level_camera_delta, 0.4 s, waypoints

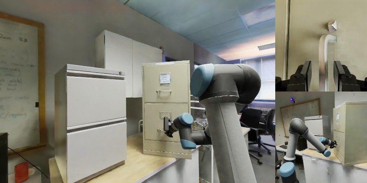R 220 302 946, -22 50 84, 13 -84 53, 26. Camera 529, 0 -1 100, 100 2 0

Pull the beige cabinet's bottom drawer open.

R498500502500499500481
